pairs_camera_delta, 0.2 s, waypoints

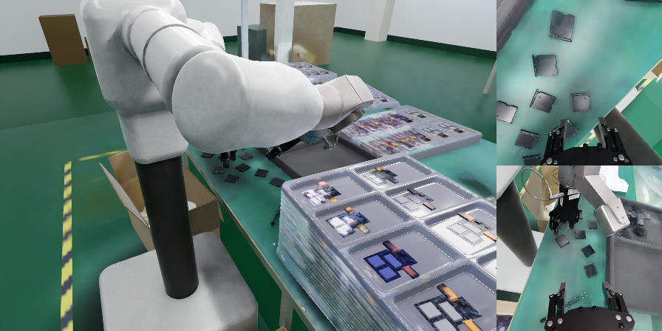R 83 -40 775, -32 27 91, 77 -48 41, 59. L -58 -17 942, 6 91 41, -31 41 -86, 52. Camera 545, -1 -85 -52

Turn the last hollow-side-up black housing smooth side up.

R: position x=+0 y=+0 z=+0 grip=+1 | L: position x=-4 y=-27 z=+0 rotation rx=-3.5 ry=+1.3 rz=-2.1
